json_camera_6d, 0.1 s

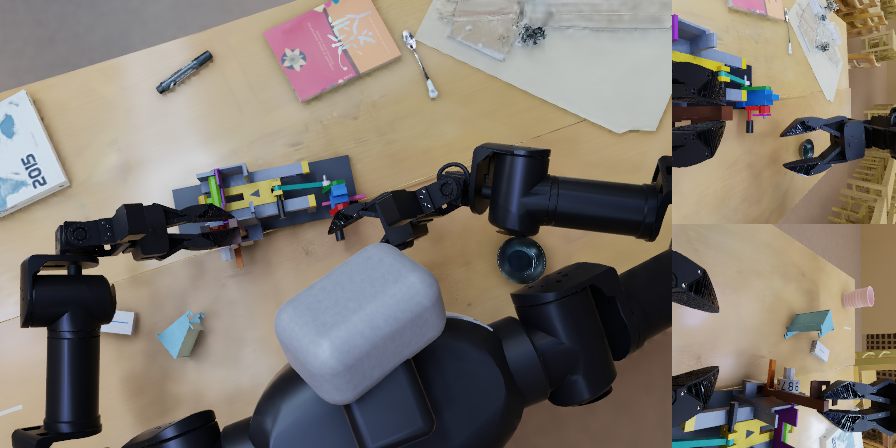R 4 42 1253, -74 37 55, -35 -92 15, 55. L -181 1 1225, 86 -10 50, 19 97 -14, 15. Camera 1403, 0 -16 -99
{"right": {"position": [0.004, 0.042, 1.253], "rotation": [-0.568, 0.081, -0.819, -0.352, -0.924, 0.153], "gripper": 0.055}, "left": {"position": [-0.181, 0.001, 1.225], "rotation": [0.468, -0.220, -0.856, 0.195, 0.970, -0.143], "gripper": 0.015}}

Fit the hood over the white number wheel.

{"right": {"position": [0.004, 0.041, 1.253], "rotation": [-0.568, 0.082, -0.819, -0.351, -0.924, 0.152], "gripper": 0.055}, "left": {"position": [-0.181, 0.002, 1.229], "rotation": [0.470, -0.222, -0.854, 0.197, 0.970, -0.144], "gripper": 0.000}}
